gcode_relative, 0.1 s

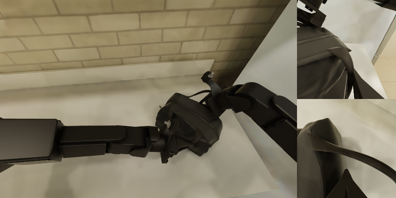R 635 -310 156, 47 35 -81, 61 -79 1, 0. L 489 -230 147, -1 -97 -25, -99 -2 12, 8. Base. Camera 340 -91 569, 63 -4 -78, -5 -100 0

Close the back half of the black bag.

T1 G91 G1 X0.0 Y0.0 Z0.0 A0.0 B0.0 C0.0 S0.2
T2 G91 G1 X0.3 Y-0.2 Z0.6 A0.0 B0.0 C0.0 S0.0
